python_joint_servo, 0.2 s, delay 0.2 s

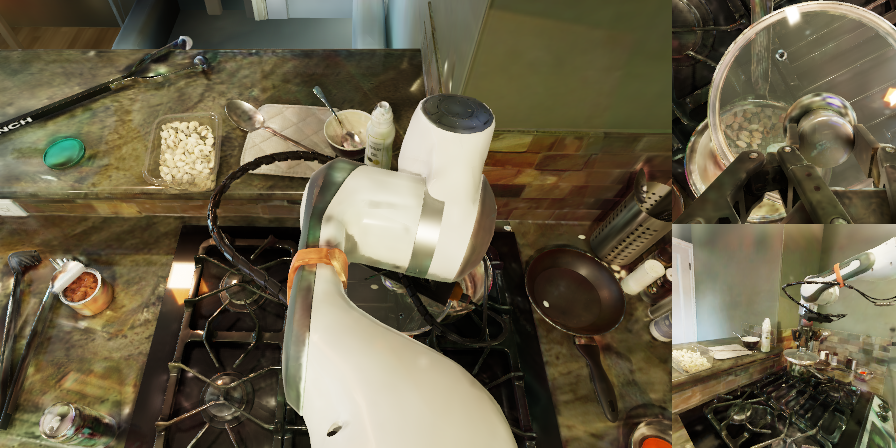R joints -9 -1 0 -113 2 113 15, 553 -82 251, 3 3 -100, 44 90 4, 44. Camera 230 0 875, 54 4 -84, 6 -100 -1
arm.servo_j([-0.156, -0.023, -0.005, -1.973, 0.038, 1.979, 0.268])
arm.gripper.move(0.044)

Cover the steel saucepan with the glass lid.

arm.servo_j([-0.216, 0.253, -0.070, -1.661, 0.025, 1.916, 0.460])
arm.gripper.move(0.004)
